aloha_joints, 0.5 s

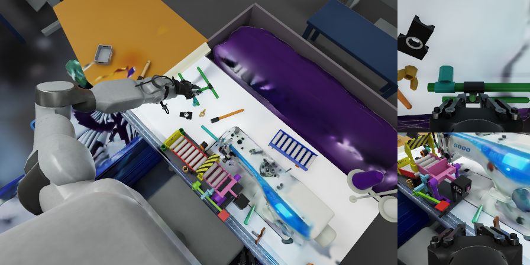R joints -14 -8 -98 132 37 15 20, 204 -196 124, 55 51 -66, 68 -74 0, 18. L joints 41 -33 21 -71 121 -7 -6, 560 402 6, 70 -20 -68, 25 97 -2, 25. Camera 137 -34 1086, 24 25 -94, 73 -69 0
[0.723, -0.580, 0.362, -1.231, 2.113, -0.127, -0.101, 0.28, -0.244, -0.139, -1.715, 2.301, 0.644, 0.254, 0.343, 0.20]

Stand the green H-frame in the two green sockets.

[0.734, -0.539, 0.350, -1.294, 2.089, -0.148, -0.085, 0.00, -0.244, -0.139, -1.715, 2.301, 0.644, 0.254, 0.343, 0.21]
